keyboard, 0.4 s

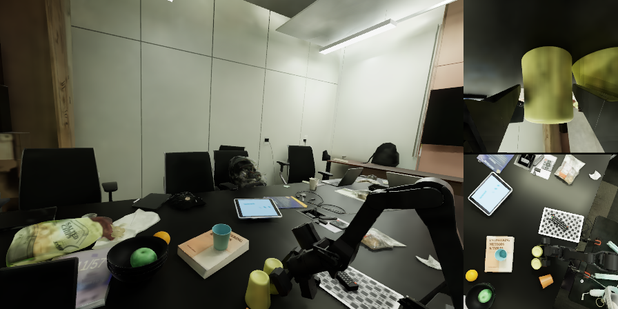R 172 471 578, -57 67 48, -65 0 -76, 76. Camera 518, 1 13 99, 100 -6 0

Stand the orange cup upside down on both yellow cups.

> d8 r54 s21 i6 q9 l5 z10
